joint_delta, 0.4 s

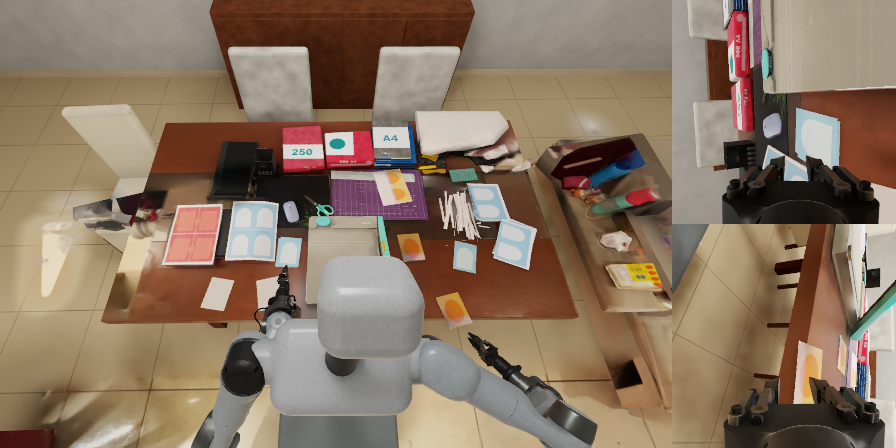R joints 53 -31 -147 64 -67 27 66, 157 -512 23, 77 48 -42, 36 22 91, 36. L joints 93 -68 -16 -119 81 23 17, 408 209 101, 91 0 -42, -42 2 -91, 26. Camera -114 13 1398, 49 0 -87, 0 -100 0

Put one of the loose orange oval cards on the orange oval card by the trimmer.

R501501503502501499504501 L500500500500500500500501
